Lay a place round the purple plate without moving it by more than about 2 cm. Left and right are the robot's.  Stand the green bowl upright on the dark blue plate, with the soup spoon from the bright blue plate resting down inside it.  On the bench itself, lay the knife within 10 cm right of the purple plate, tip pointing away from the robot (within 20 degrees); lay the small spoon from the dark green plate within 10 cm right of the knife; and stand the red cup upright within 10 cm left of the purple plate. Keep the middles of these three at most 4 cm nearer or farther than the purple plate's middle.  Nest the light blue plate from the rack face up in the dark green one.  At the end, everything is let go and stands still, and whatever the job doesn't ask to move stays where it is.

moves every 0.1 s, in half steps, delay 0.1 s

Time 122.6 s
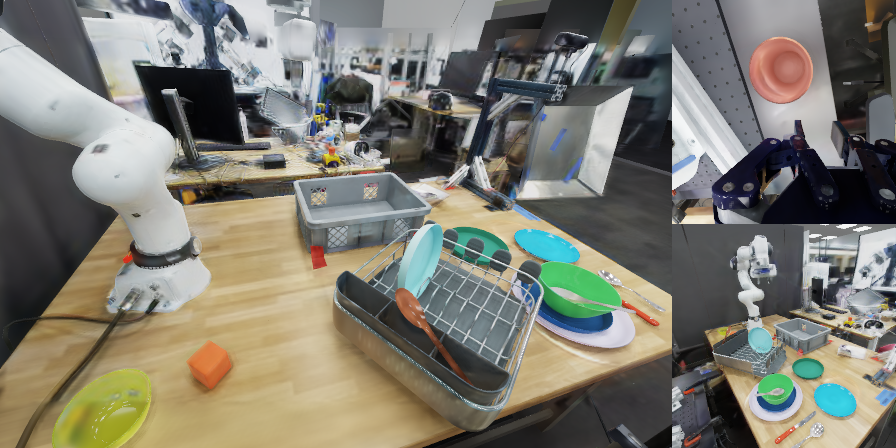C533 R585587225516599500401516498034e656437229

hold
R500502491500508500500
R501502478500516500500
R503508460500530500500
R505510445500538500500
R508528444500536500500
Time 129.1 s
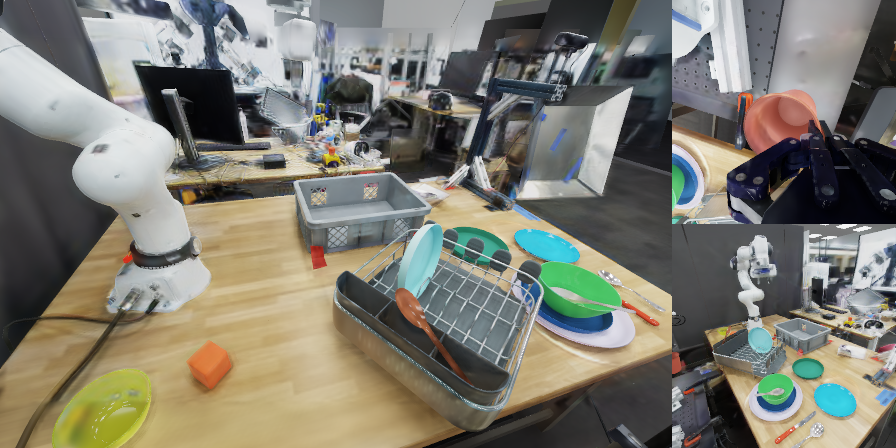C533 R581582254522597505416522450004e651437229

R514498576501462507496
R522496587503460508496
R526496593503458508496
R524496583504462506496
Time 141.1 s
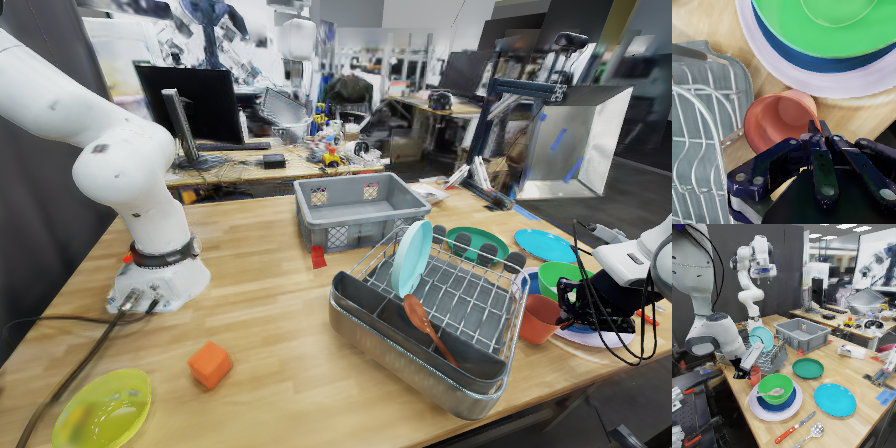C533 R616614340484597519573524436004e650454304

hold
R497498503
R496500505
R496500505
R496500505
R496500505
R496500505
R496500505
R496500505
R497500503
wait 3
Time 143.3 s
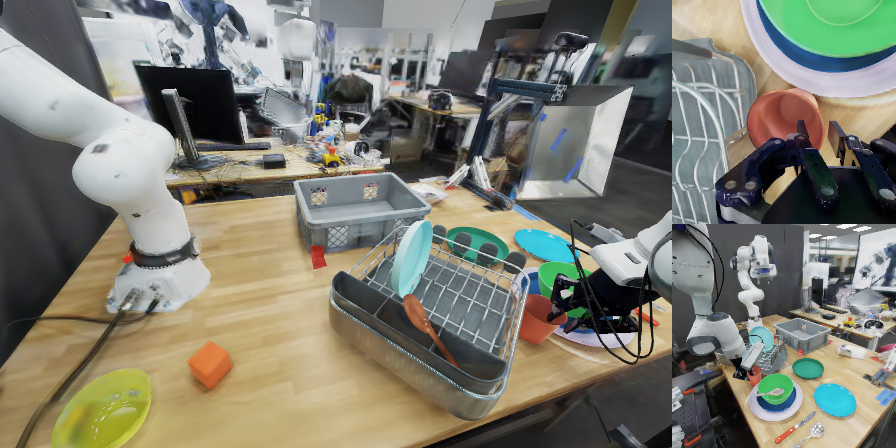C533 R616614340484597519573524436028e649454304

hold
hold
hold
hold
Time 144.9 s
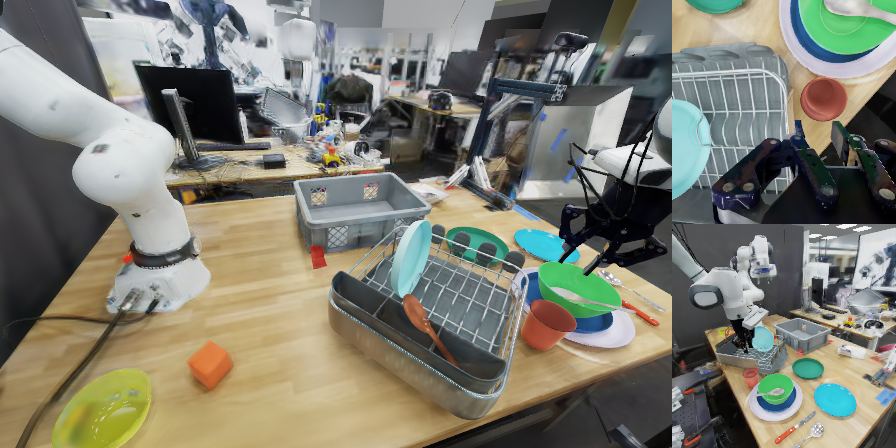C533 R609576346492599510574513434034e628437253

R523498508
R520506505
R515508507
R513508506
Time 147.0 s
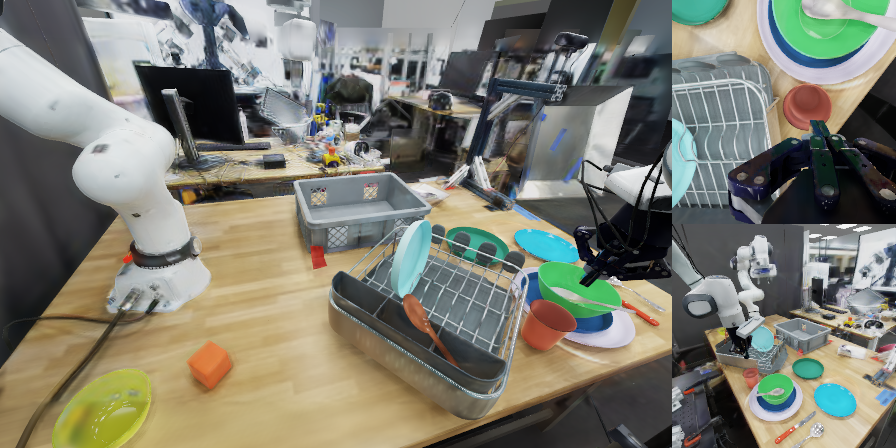C533 R617588339494599513568514428002e633437261

R518586442504522515500
R510592443501522516500e583540654
R509602442499522513498e555558664
R505606450495518506498
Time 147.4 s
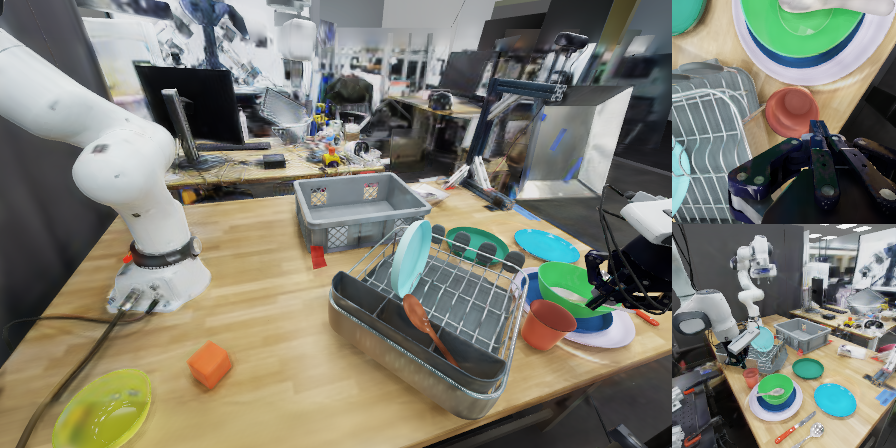C533 R619598334489598517561521423002e645440278

R505602465493516501498
R506588483495514498498
R507572499495510496498
R505556509498508495498
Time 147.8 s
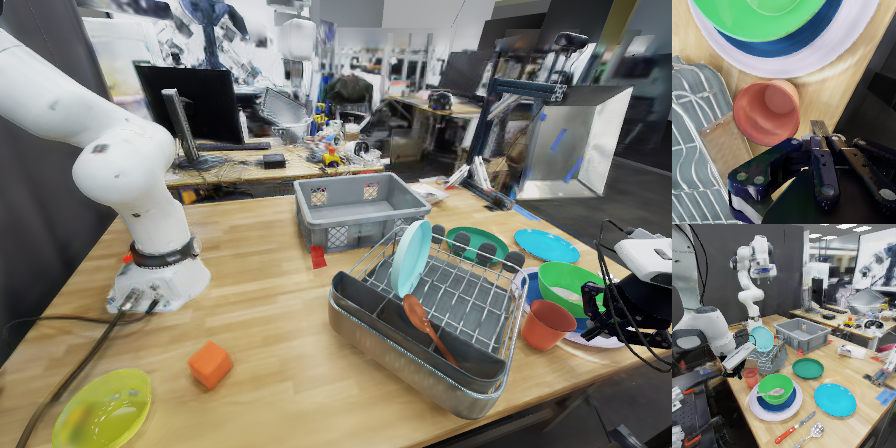C533 R619610329488598514555518418002e648448296

R505544513500506496498
R502528519502504495498
R502518521502502495498e475516517
R503508521502502495498
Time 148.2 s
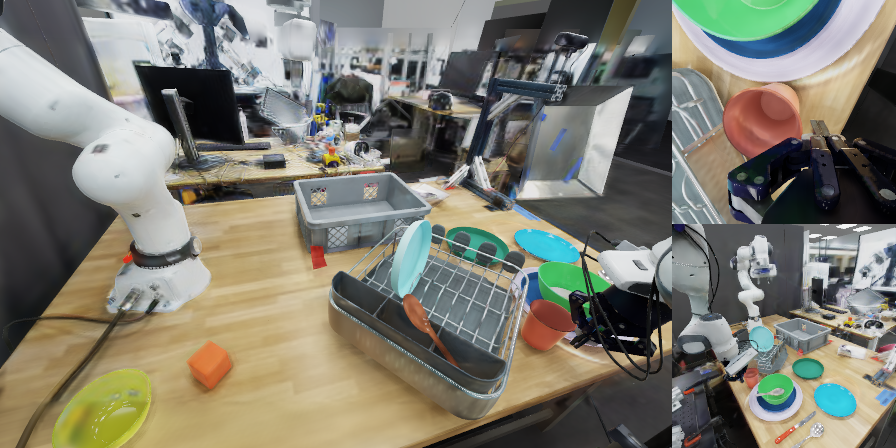C533 R618616330489598513553517417002e647454303

R501502522502500495498
R501500516
R500500513
R500500513
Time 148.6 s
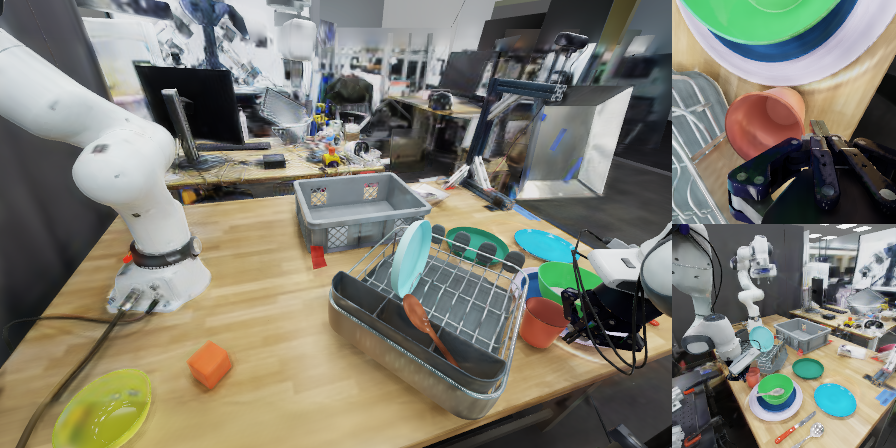C533 R617616333489598515553518417002e645455304

R502500510
R501500512
R500500513
R502498510
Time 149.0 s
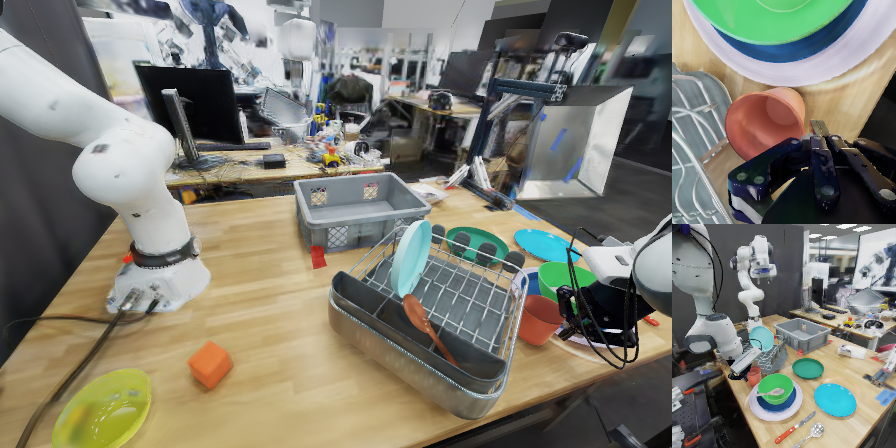C533 R616616335489598515553518417002e644455304

R504498506
R507498503
R508498501
R508498501
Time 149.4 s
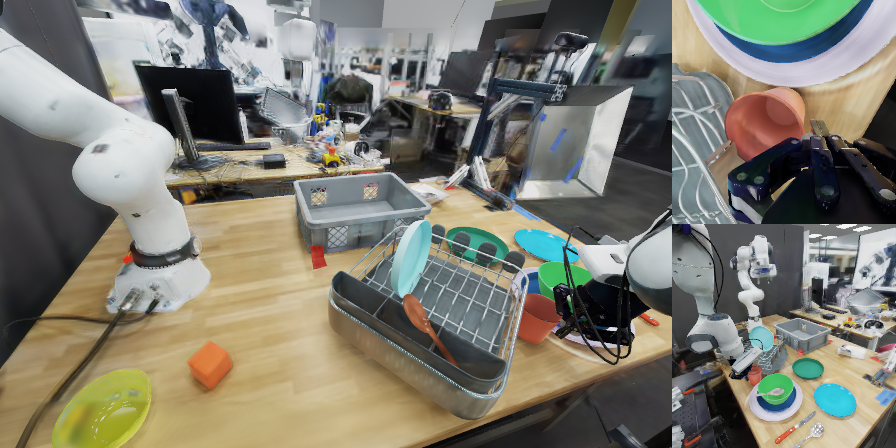C533 R615616336489598514553518417002e643455304

R506498501
R504496500
R504494502
R504494502
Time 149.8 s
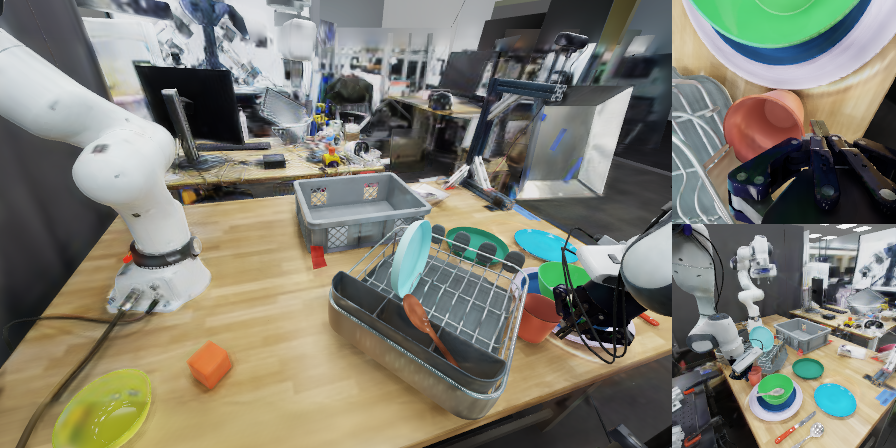C533 R616617336491599514553517417002e642455304

R504494502
R502494501
R503496499
R502498496
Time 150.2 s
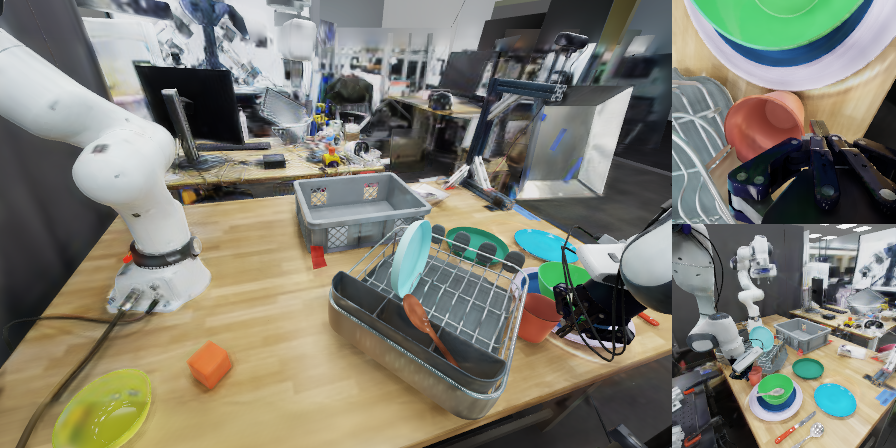C533 R616616336491599514553517417002e642455303

hold
hold
hold
hold
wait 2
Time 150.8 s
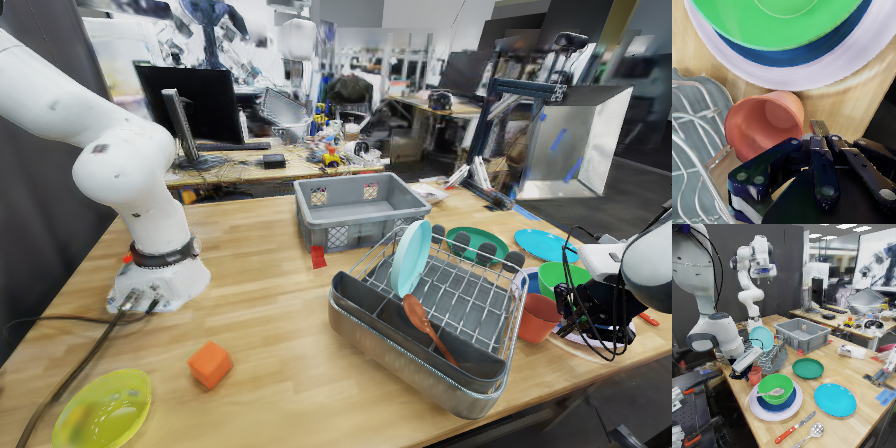C533 R616616336491599514553517417002e642454303

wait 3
R503492493
R509484484
R510462483
R510444483
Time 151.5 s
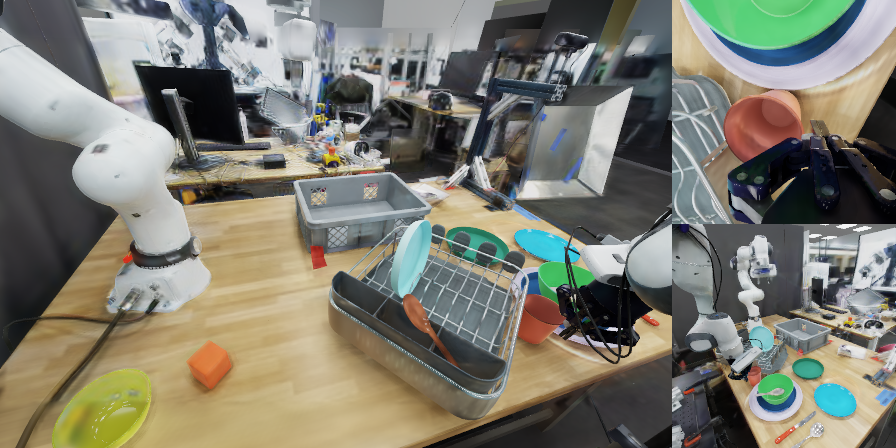C533 R617615334491599514554516417002e642452300

R507408490502502501532
R503378493500502500532
R499354508498498499528
R495340520497494497520
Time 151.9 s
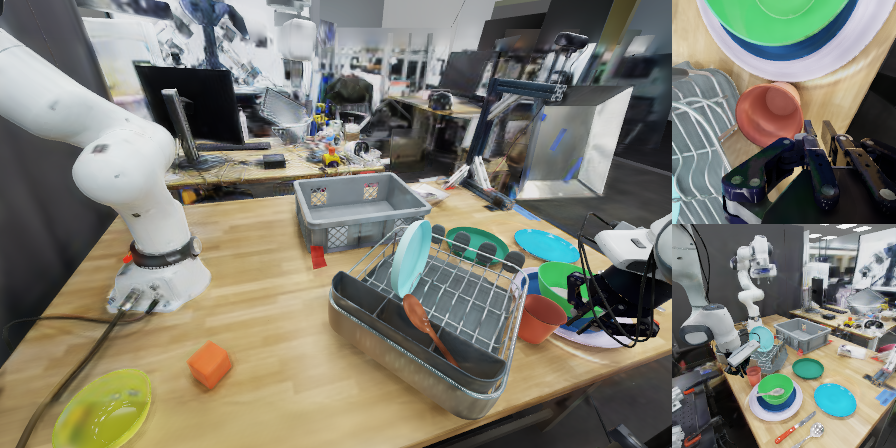C533 R616603334489599513555517418022e642443284

R489344539499490493511
R481356555499488493500
R479388556499490493500
R480418553498494495500
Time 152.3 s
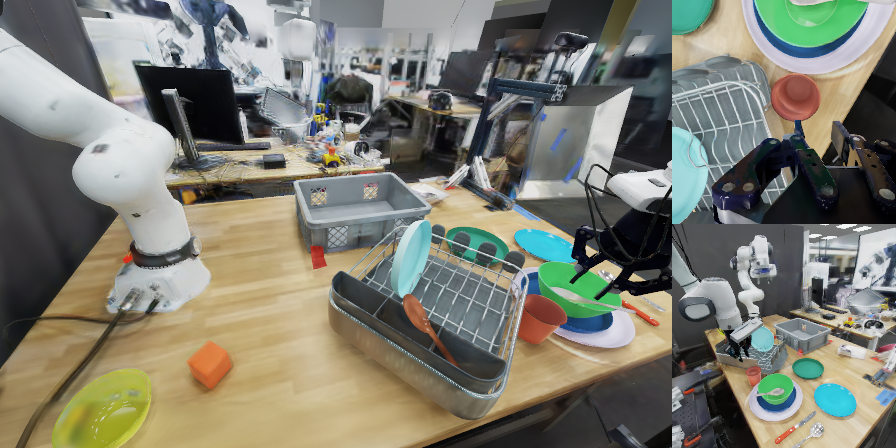C533 R613582340491599512561515422034e638435259

R488456536
R494482523
R496498514
R496502509
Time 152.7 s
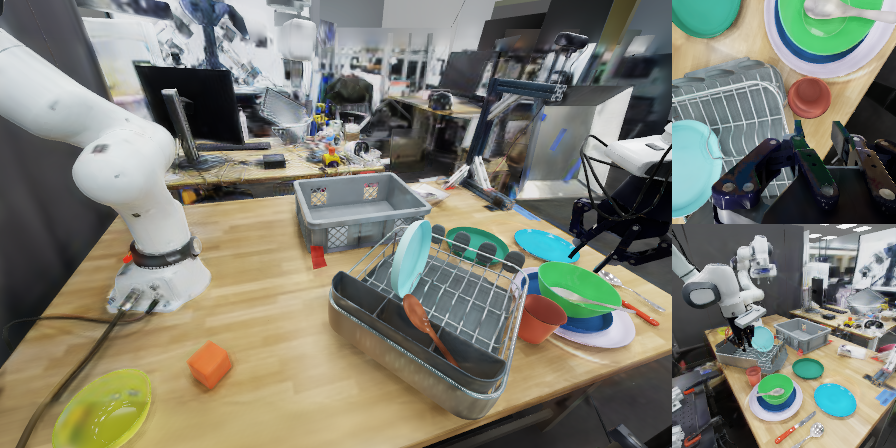C533 R612576344492599513562515423034e637435252

R494502508
R494502508
R493502510
R494504508
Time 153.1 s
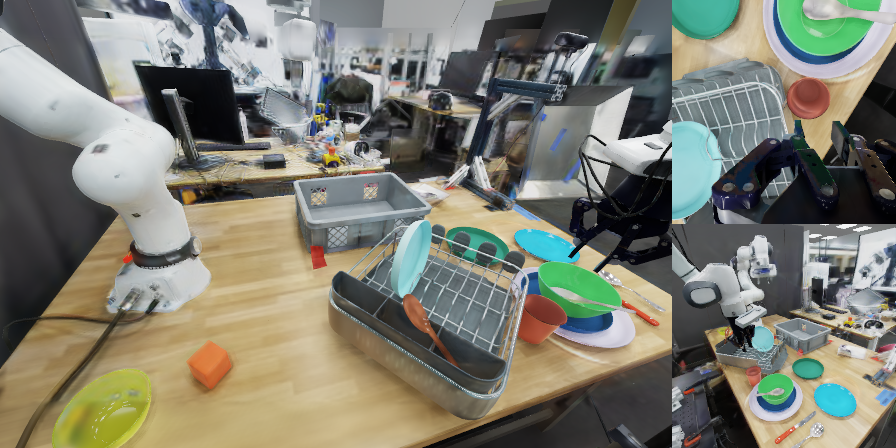C533 R612575344493599512562514423034e637435252

R495504506
R497506503
R497504501
hold
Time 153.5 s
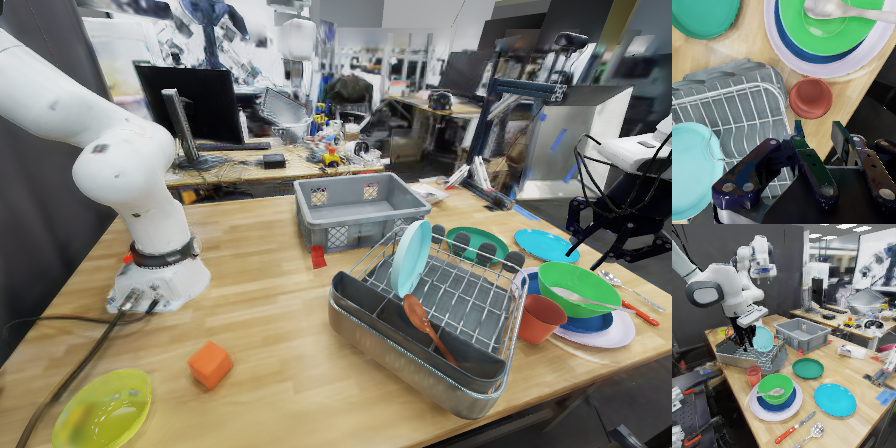C533 R611576345492599511561513422034e637435254

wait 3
R501498498502500501500e500500496
R496498498500506504500e501500498
R490498498498516510500e502500501
R479498497493528515500e505500504
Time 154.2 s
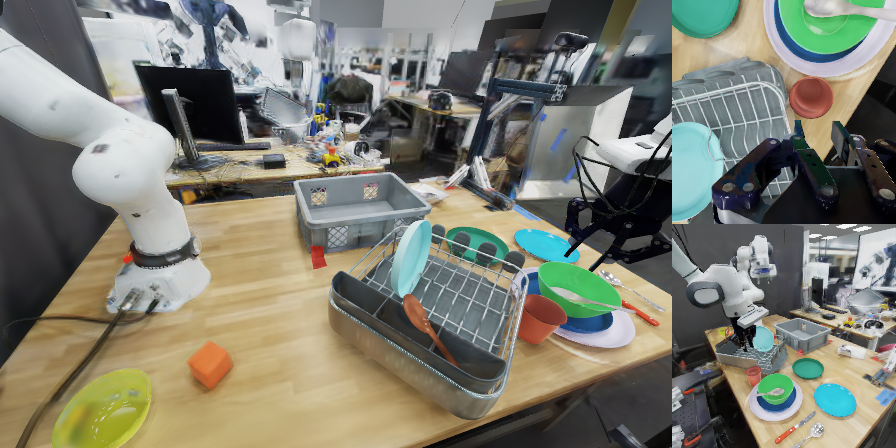C533 R611576345491599510560513421034e637435255

R469498497490538522500e507500510
R456498495486548526500e510500516
R447500496483556532500e512500521
R438500496479566537500e514500528
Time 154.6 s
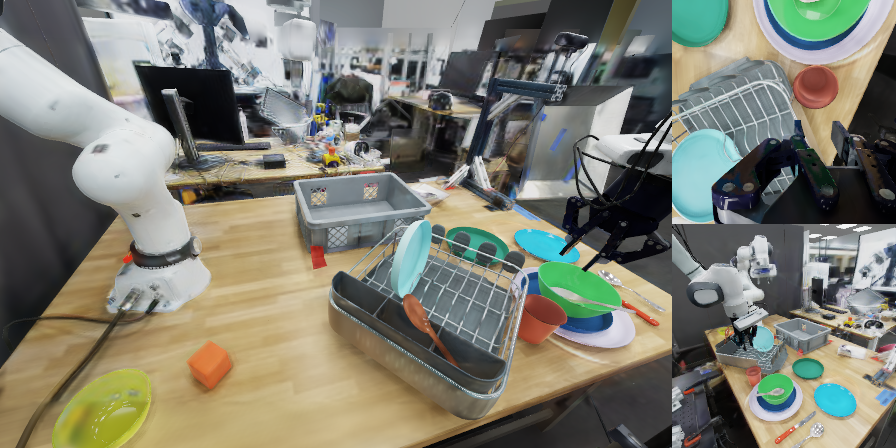C533 R607576345483598508540514409034e638435256

R432500495474572539500e514502533
R427500497469578543500e512502536
R420498501464582545500e510504540
R417498504461588546500e507504543
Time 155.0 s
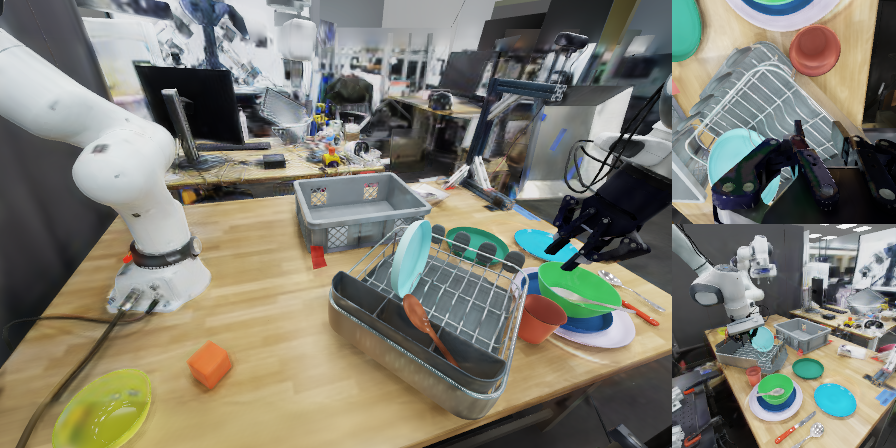C533 R597576344467594505500505400034e639435259

R414496509457590546500e506506545
R413494513454592547500e503508546
R411492517452592548500e501508547
R412490524449594549500e496510547
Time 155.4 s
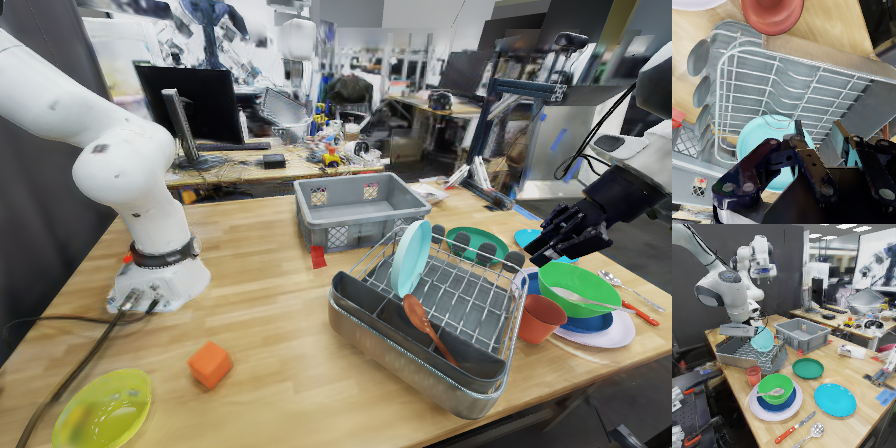C533 R585574345448585505457479412034e640436264

R416490530447592548500e494512548
R420488536445592549500e490512546
R426488541445590548500e486514544
R431490545445586548500e483514543
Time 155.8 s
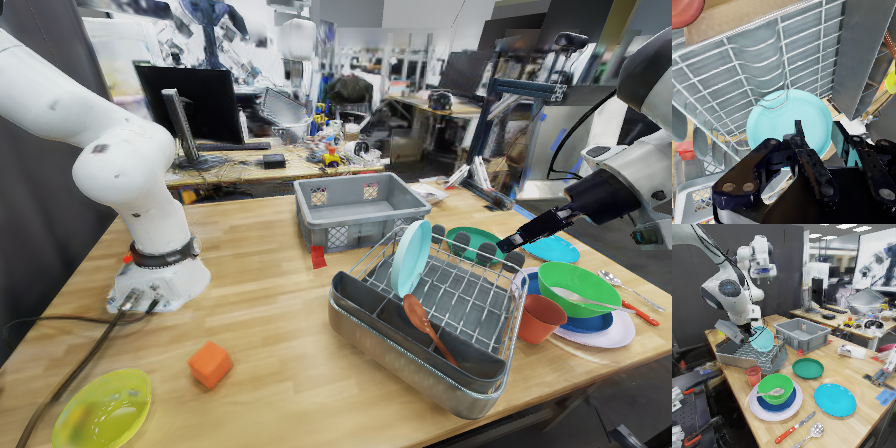C533 R573571349432572513433445450034e639437270

R436492548448582547500e480514539
R444494551449578545500e476516538
R452494553452574542500e475516535
R460496554455570541500e475514530
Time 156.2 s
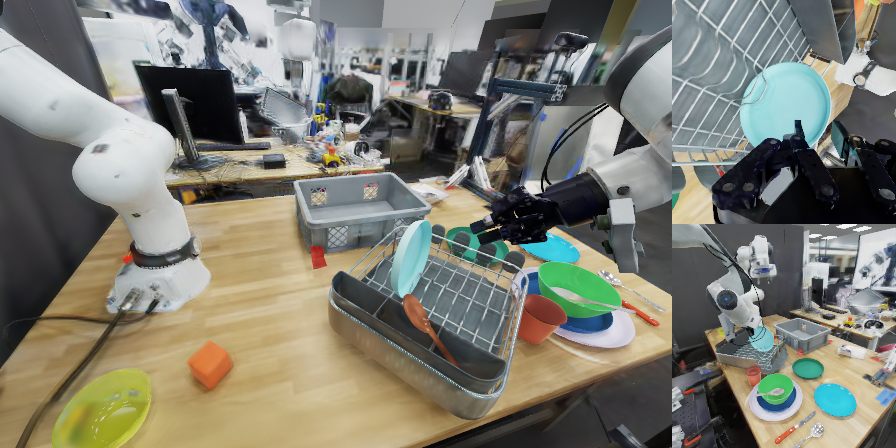C533 R564569356423559525438422494034e637439274

R467496553458564538500e475514526
R475498550462558535500e476514524
R481500546468552532500e477512521
R484502541472546527500e478512519
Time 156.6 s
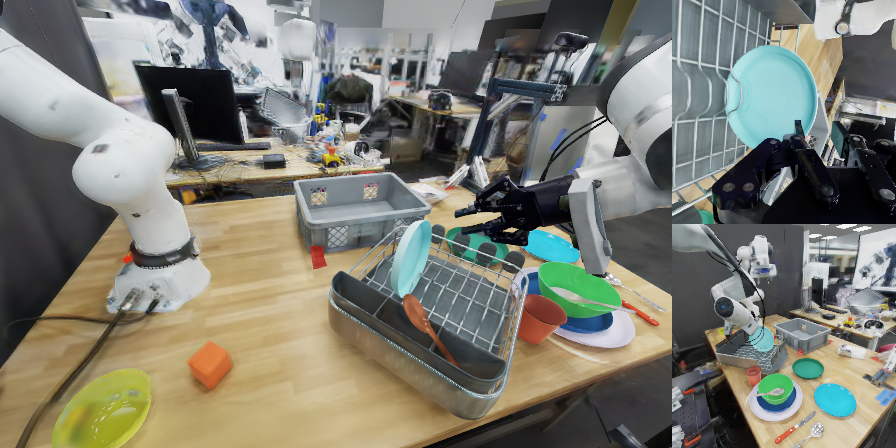C533 R559567363422551537457414527034e634441278

R489504534477538522500e480510515
R492504527483530519500e482508511
R495506520488520512500e486506507
R499506511492514507500e489504504
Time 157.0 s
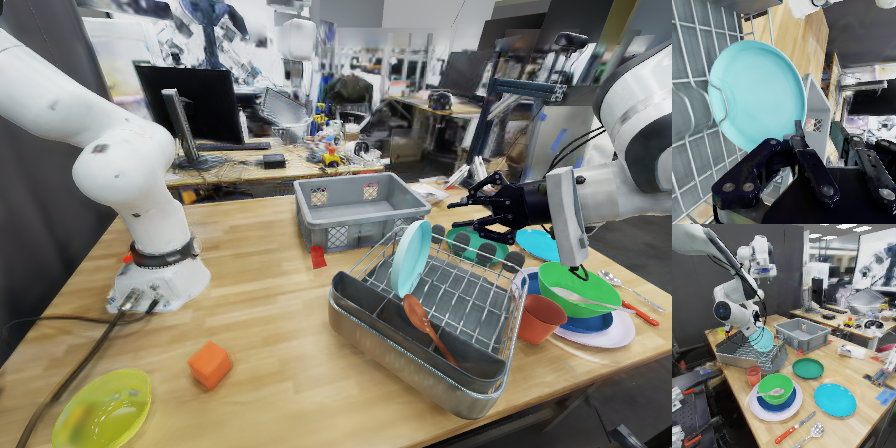C533 R557567367423547544471413541034e632442279

R502506505497508503500
R501506503497506501500
R502506501
R502506501
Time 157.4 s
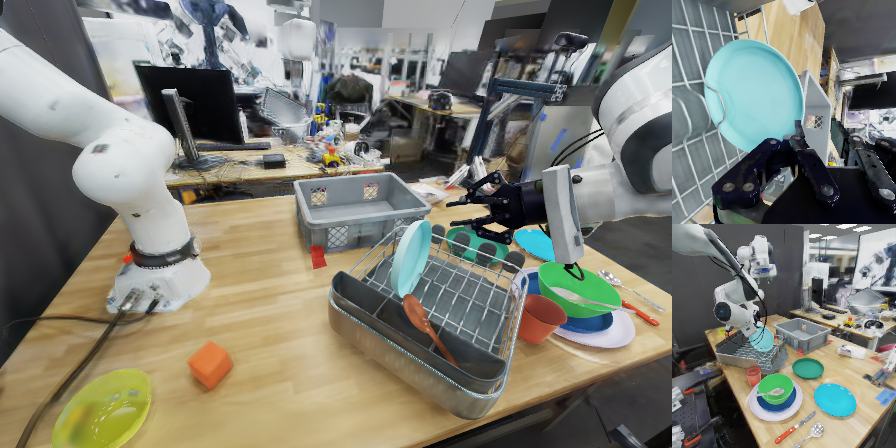C533 R557567368424546545473414543034e632442280

R500506500
R500506500
hold
hold
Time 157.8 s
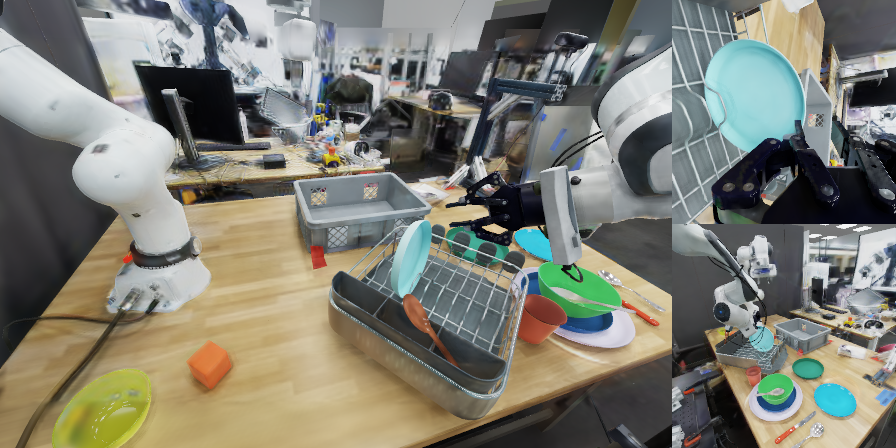C533 R557568368424546546474414544034e631442280

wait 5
R482514510
R464530521
R447542529
R439550534
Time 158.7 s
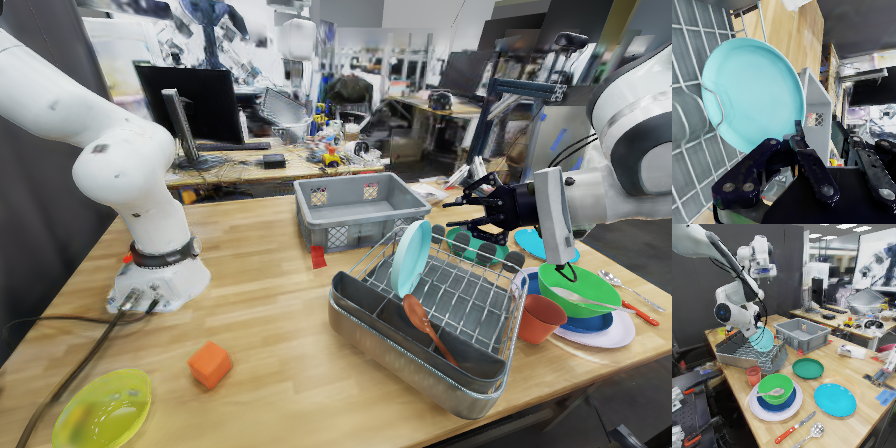C533 R554569370424546547475414544034e629444282

R439552534
R440548534
R458534525
R475520517
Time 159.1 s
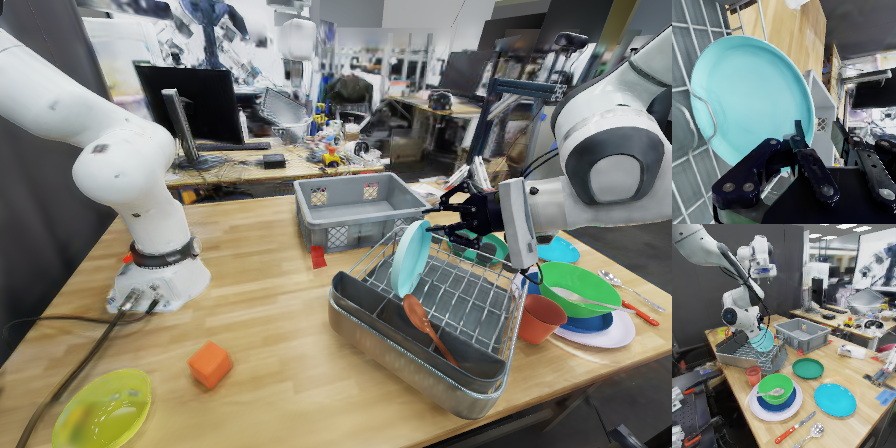C533 R546576374424546546474414544034e623449288

R488508508
R496500505
R497498501
hold
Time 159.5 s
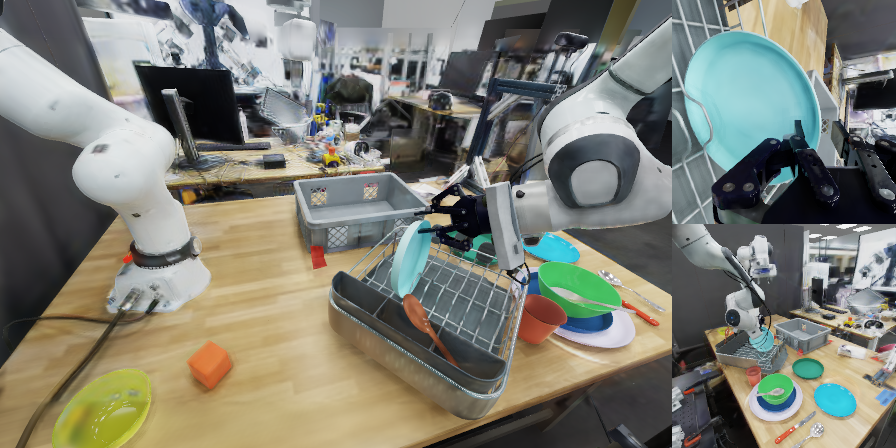C533 R545577376424546546474414544034e621451290

R499498497501500498466
R499498497500500500466
R501498498500500500469
R504498502500502500479
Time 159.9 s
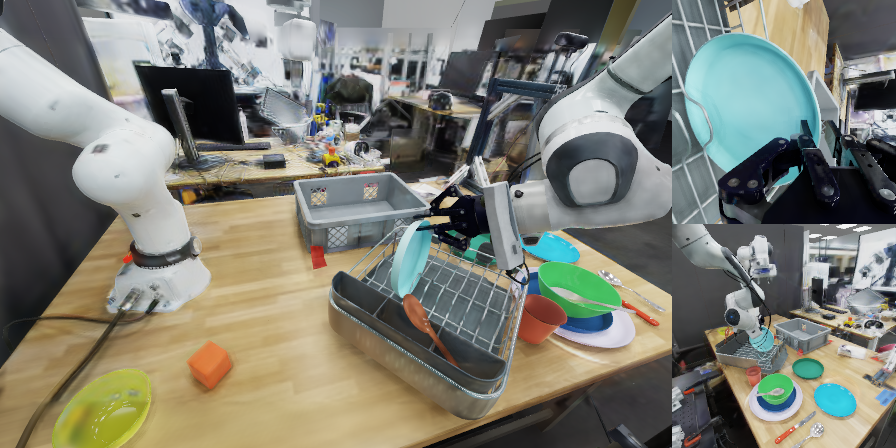C533 R544577375424547546473414544012e621451290

R504498502500502500488
R504500500
R504500500
R504500500
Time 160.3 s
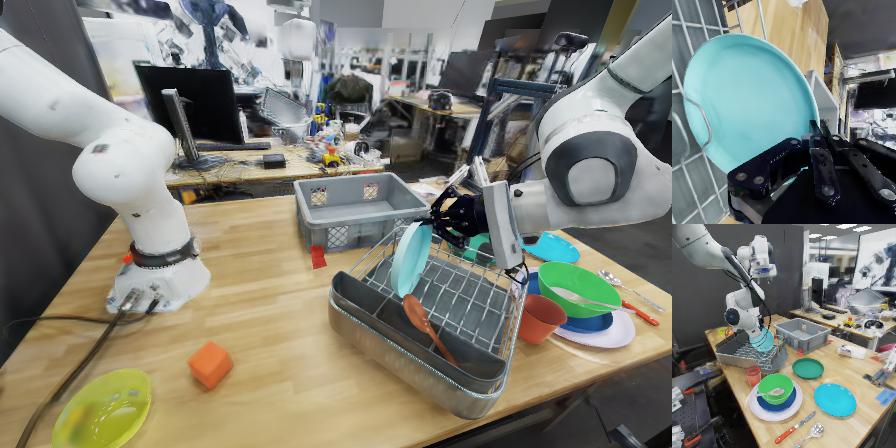C533 R544577376425547546474414544003e622450290

R504500500
R505500498
R505500498
R505500498
R503478499
R502454501
R499428502
R493404501
R485378500
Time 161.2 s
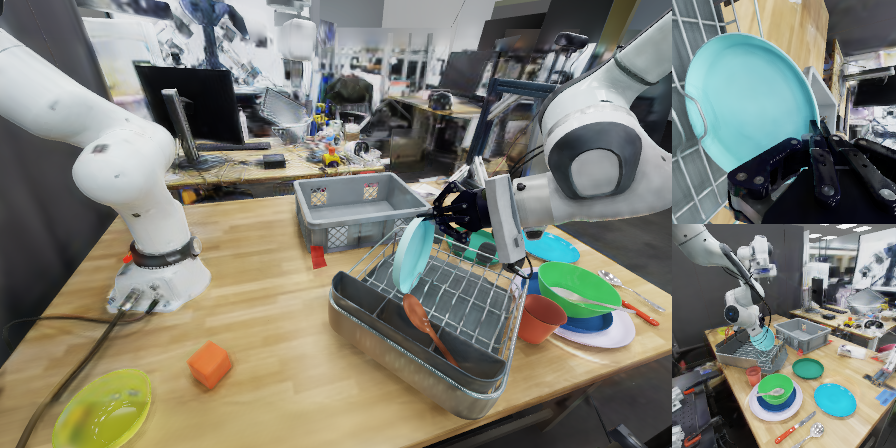C533 R546571377426548548473414544003e624448287

R479360497498496504497
R479366497498496504497
R479378497498496505497
R485418495498496505497
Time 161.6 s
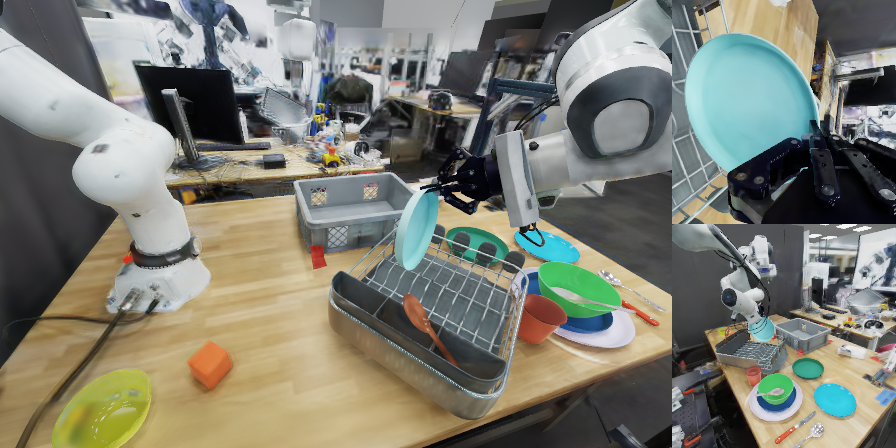C533 R544554378426547548473414543003e628443280

R487454494497496503497
R487482494
R488496492495496502497
R487496494497496503497
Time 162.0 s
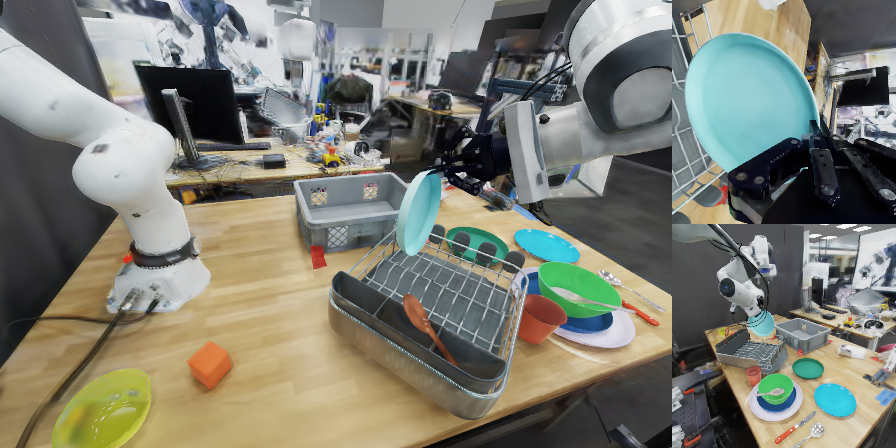C533 R544548378426547548473414543003e630441276

R487496494497496503497
R487496494
R490496498
R492494499
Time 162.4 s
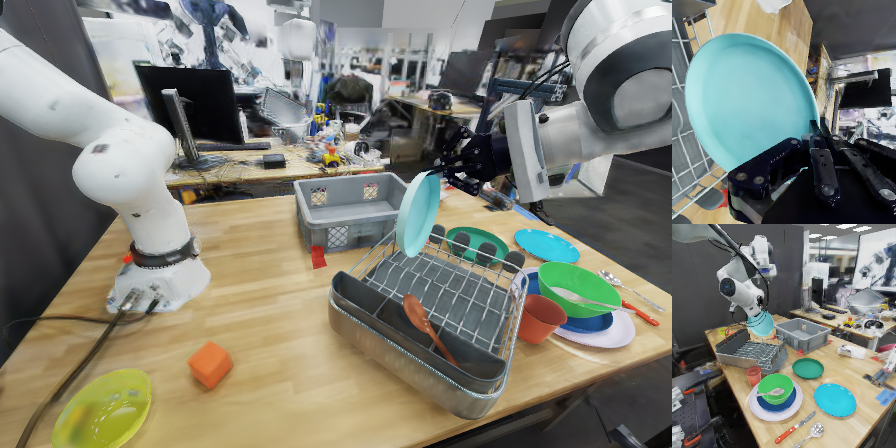C533 R543549377425548547473414544003e630441276

R495494502
R495494502
R497496503
hold
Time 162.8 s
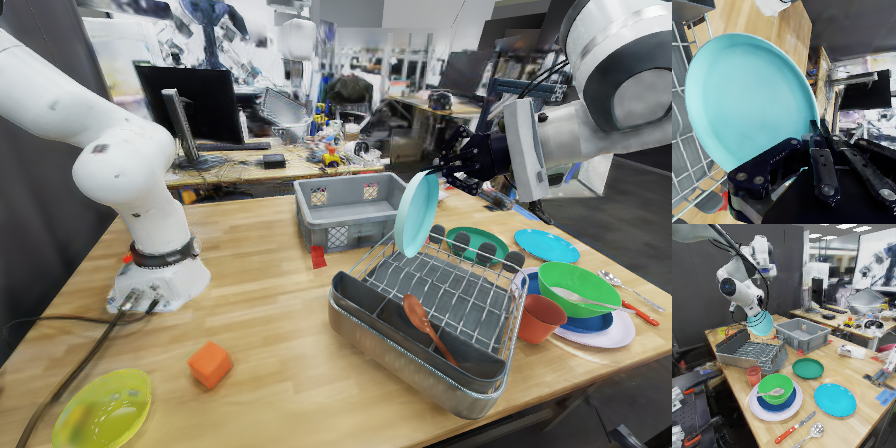C533 R542548377425547546473414544003e630441276

hold
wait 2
R518498515491504505497
R536496527485508509497
R559496544477512512497
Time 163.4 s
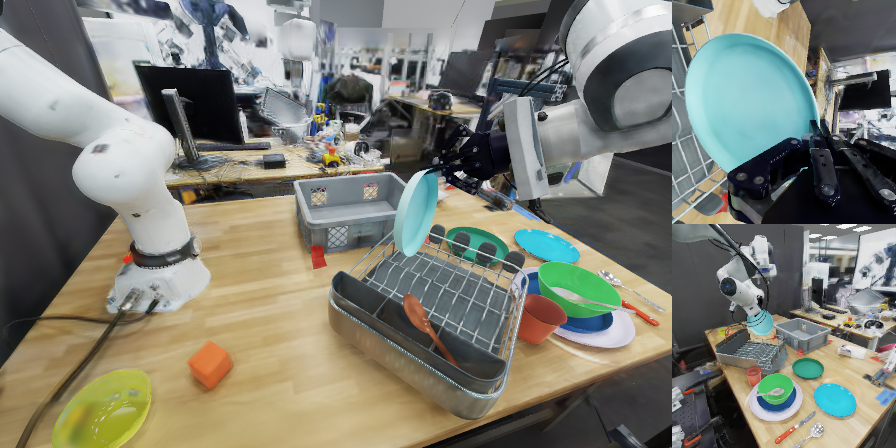C533 R543548378424547545475415547003e631441277

R574496555472514514497
R573496553474514514497
R573498553471514515497
R570502554467514516497
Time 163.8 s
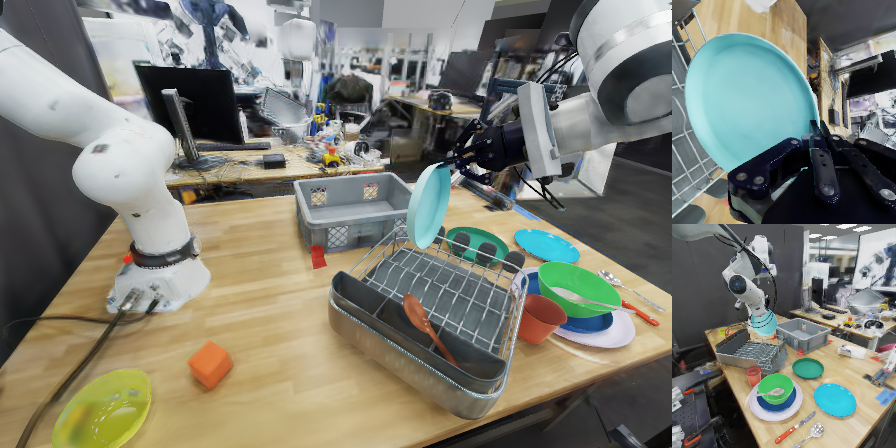C533 R554547387424548544484421559003e633441278

R562506548469512515497
R564512553467514514497
R566518558466516513497
R557522554469514510497
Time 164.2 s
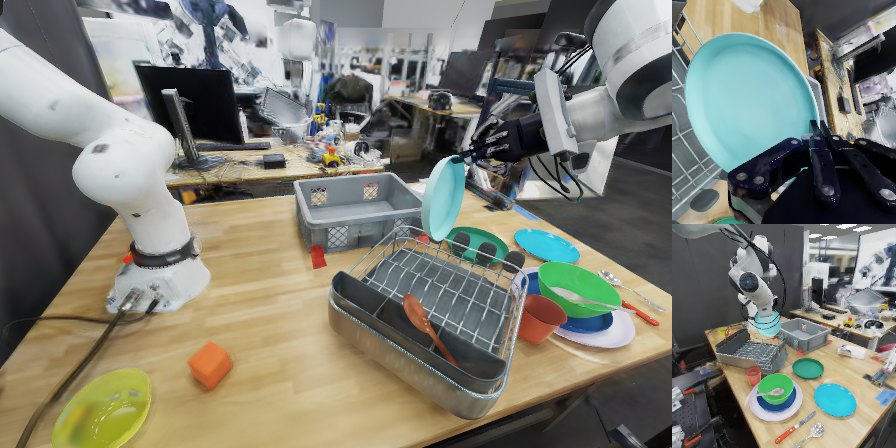C533 R565547393424550541494431572003e635441281

R559526558466516511497
R560528560464516512497
R552526554467514509497
R557530559467516509497
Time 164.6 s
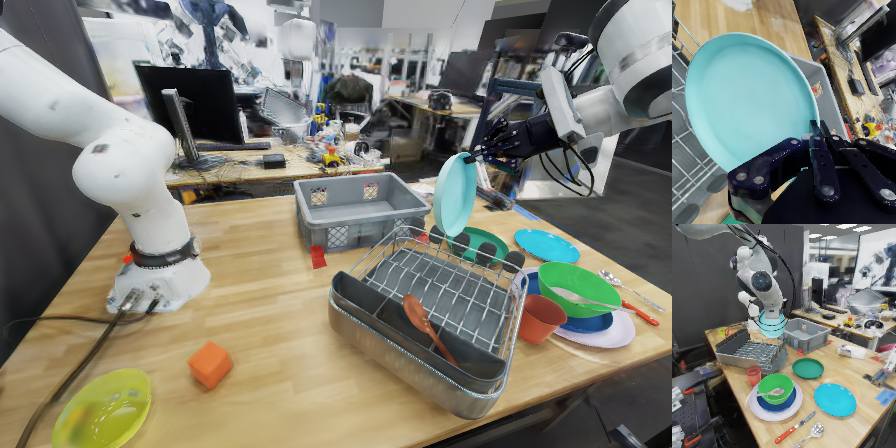C533 R574549400425553538503444583003e637443285

R560534562465518510497
R548532553469514510497
R554536555465516508497
R558542557464518508497
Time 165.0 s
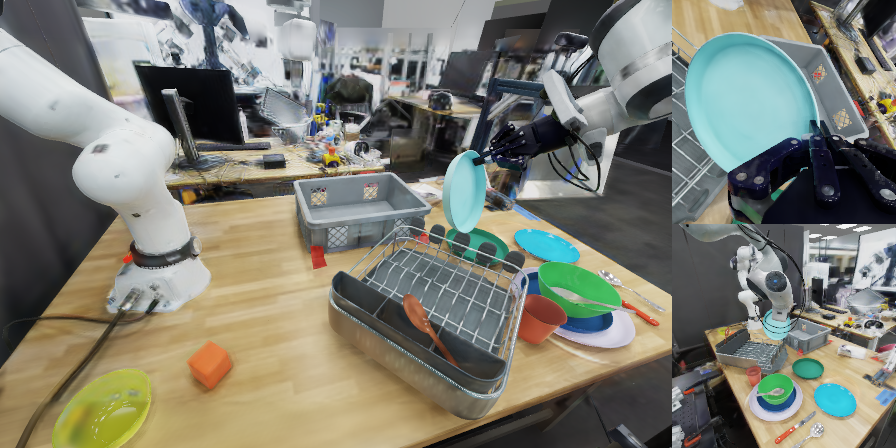C533 R583553407425556536512458590003e638446291

R546536549469516506497
R548540553466516507497
R552544554464518508497
R543538546471516506497
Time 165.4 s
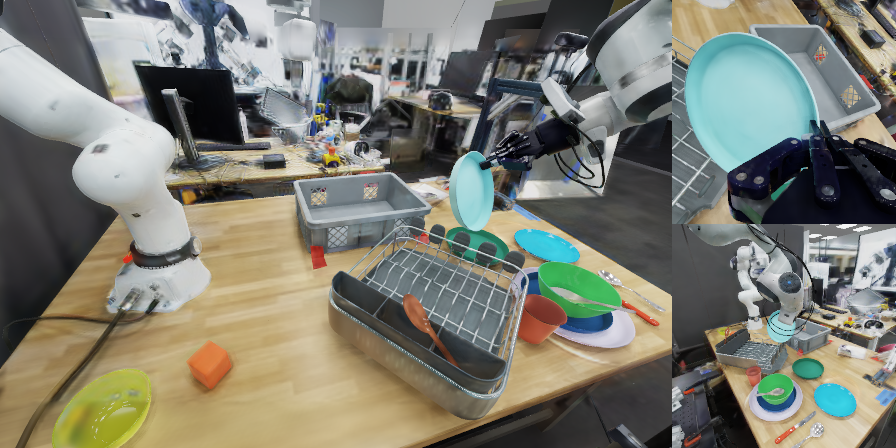C533 R591558413427560532521475595003e638450296

R550544549467518505497
R553550548463520505497
R539538540470516504497
R544544542468518503497
